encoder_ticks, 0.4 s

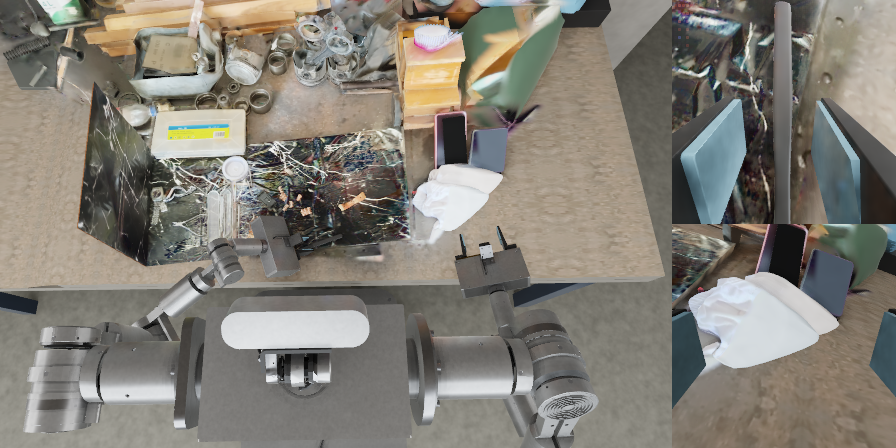R joints 59 -85 72 118 -46 -25 -153, 312 -409 137, 93 1 -37, 13 -95 29, 82. L joints -91 -93 147 -106 -10 68 16, 330 39 26, 22 -64 -74, -95 -32 0, 32. Camera -8 -44 1207, 32 0 -95, -2 -100 0
2716,1086,2871,3392,1525,1762,306,82,1018,990,3716,837,1937,2821,2228,32

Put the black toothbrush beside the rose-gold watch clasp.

2716,1086,2871,3392,1525,1762,306,82,1021,982,3705,846,1934,2820,2242,32
